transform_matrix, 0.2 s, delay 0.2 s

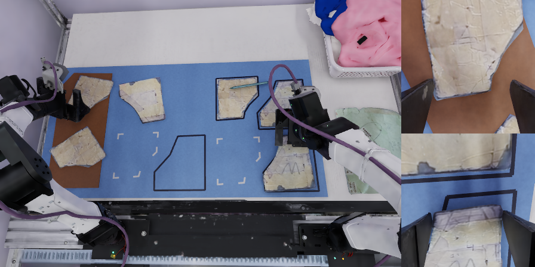R 279 -208 37, 46 0 -89, 0 -100 0, 82. L 385 476 42, 66 -26 -70, -34 -94 3, 88. Camera 4 6 849, 33 7 -94, 3 -100 -7
right matrix: 0.888 -0.002 0.460 0.279 -0.003 -1.000 0.001 -0.208 0.460 -0.002 -0.888 0.037; gripper: 0.082
left matrix: 0.670 -0.342 0.659 0.385 -0.222 -0.939 -0.263 0.476 0.709 0.030 -0.705 0.042; gripper: 0.088

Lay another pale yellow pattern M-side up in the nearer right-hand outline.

right matrix: 0.887 -0.003 0.461 0.278 -0.003 -1.000 0.001 -0.208 0.461 -0.003 -0.887 0.037; gripper: 0.071
left matrix: 0.685 -0.317 0.656 0.383 -0.230 -0.949 -0.218 0.489 0.691 -0.001 -0.722 0.033; gripper: 0.089
